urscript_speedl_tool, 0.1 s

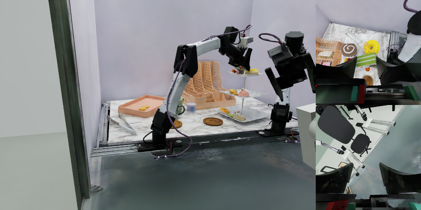R 449 181 699, -40 34 -85, -73 45 52, 88. L 477 174 1232, 81 46 37, 42 0 -91, 62. Camera 478, 0 30 95, 100 0 0

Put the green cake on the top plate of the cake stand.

speedl(in_tool([0.000, 0.000, 0.000, 0.00, 0.00, 0.00]), a=5) # right
rq_move(0) # right
speedl(in_tool([0.000, 0.000, 0.000, 0.00, 0.00, 0.00]), a=5) # left
rq_move(135) # left
